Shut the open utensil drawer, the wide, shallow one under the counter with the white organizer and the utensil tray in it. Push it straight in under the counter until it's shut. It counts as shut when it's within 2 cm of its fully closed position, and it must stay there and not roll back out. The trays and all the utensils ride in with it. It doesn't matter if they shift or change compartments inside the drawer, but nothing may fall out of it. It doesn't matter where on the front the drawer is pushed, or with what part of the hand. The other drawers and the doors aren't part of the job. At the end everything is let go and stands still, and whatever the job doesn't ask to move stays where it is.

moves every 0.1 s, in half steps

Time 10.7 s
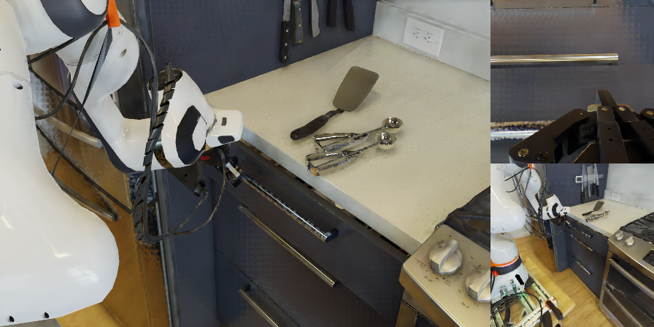C535 R499695510536589529438499579000e435562422

R525482533
R520482531
R517482529
R517484527
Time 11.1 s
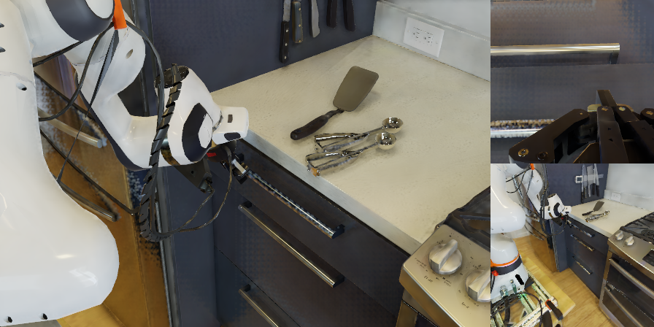C535 R502694512536588529438499579000e437563423

R514486525
R510488521
R507488517
R502488514
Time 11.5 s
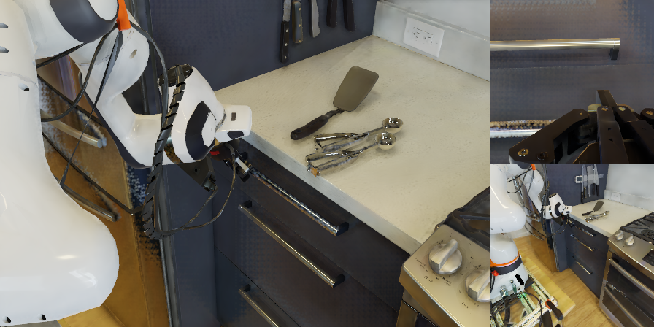C535 R503694514536588530438499579000e438563423

R500488513
R501488512
R502492505
R502494501
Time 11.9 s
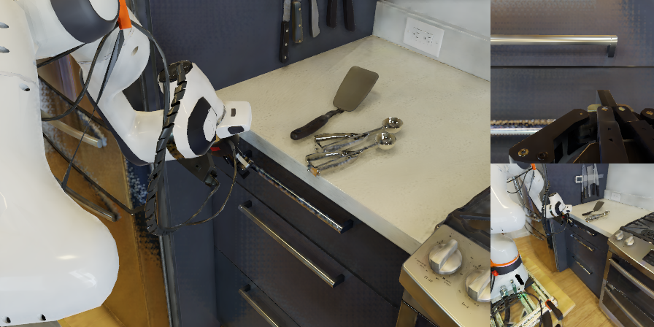C535 R503693515536588529437500577000e438563423

R501496498
R499498497
R499498497
R499496497
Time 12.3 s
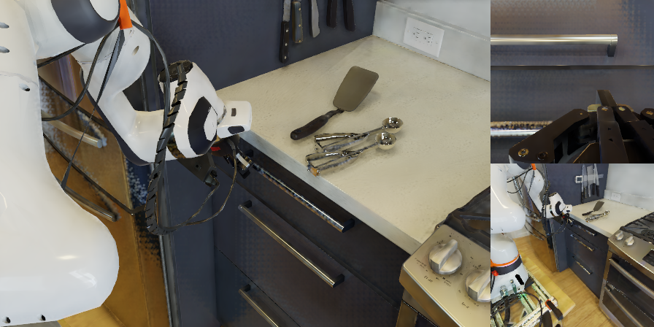C535 R503693515536588529437500578000e438563423

R499496497
R499496497
hold
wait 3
R486496488500500500540
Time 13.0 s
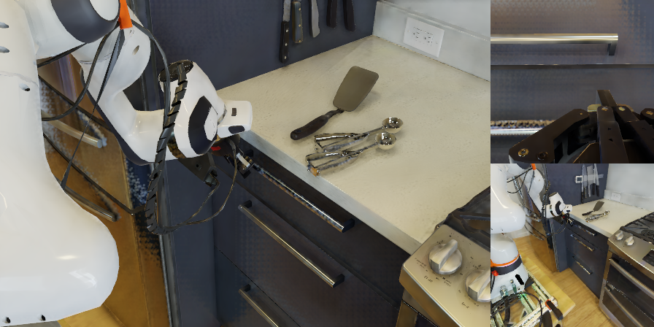C535 R504693515537588529437500578001e438563423

R474496477500500500540
R457490462500500500540
R444484451500500500540
R439470448500500500540
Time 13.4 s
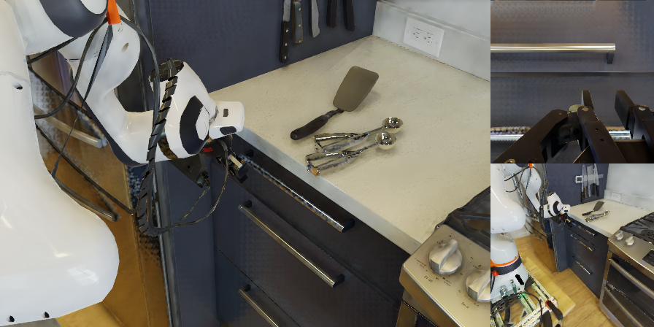C535 R499692512537589528438501578033e434561421

R440460446503500499540
R445448449504500500540
R450442449504500500540
R456440455504498502532
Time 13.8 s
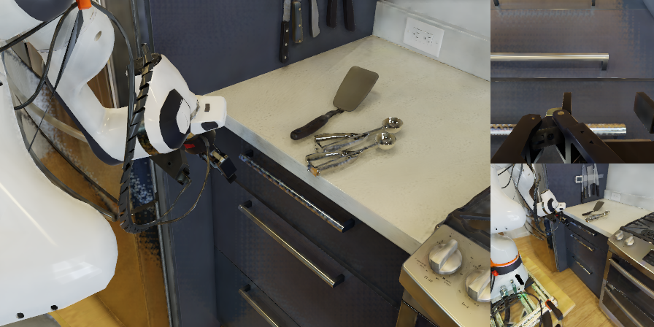C535 R491685506538588528438502578069e427554416

R461440457504498502523
R475458467502500501514
R484476474502500501505
R491492482
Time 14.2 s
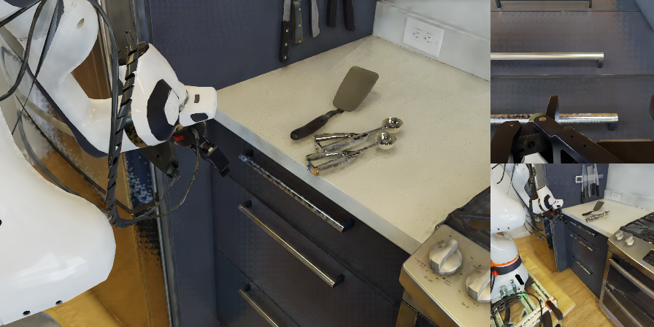C535 R487679503537588529437500578087e424549410

R498500487
R500502491
R501500494
hold
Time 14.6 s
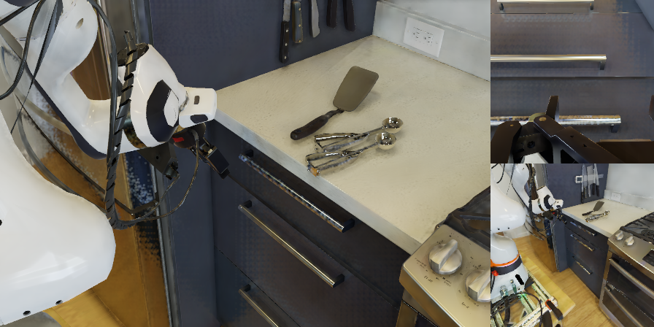C535 R487679502537588529438501578087e424548410

hold
hold
hold
hold
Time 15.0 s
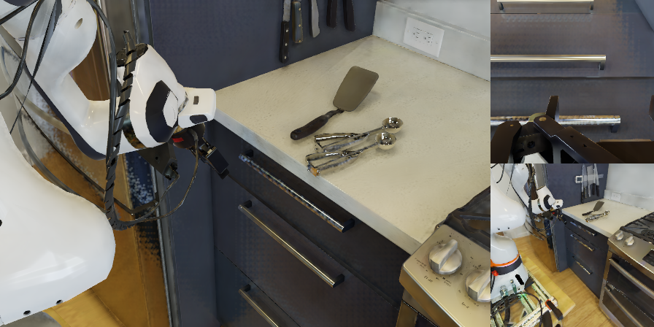C535 R487679502537588529437501578087e424548410

hold
hold
hold
hold
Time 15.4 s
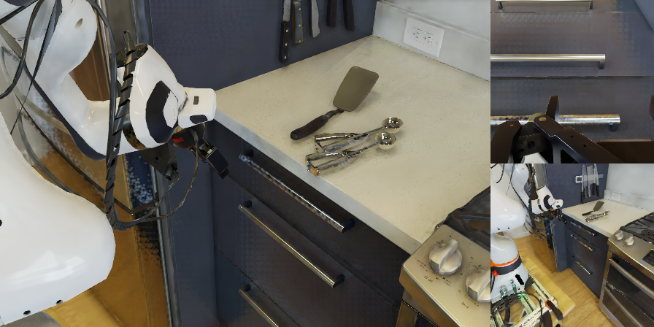C535 R487679502537588529437500578087e424548410

hold
hold
hold
hold
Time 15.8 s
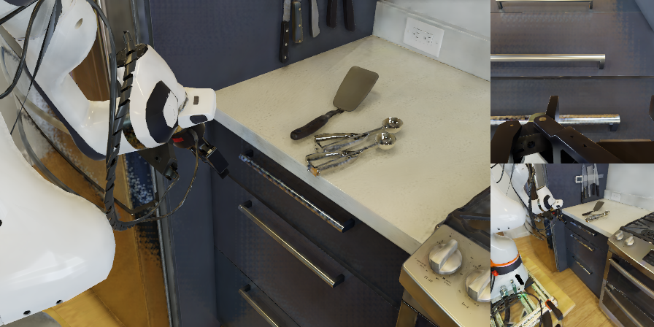C535 R487679502537588529437500578087e424548410

hold
hold
hold
hold
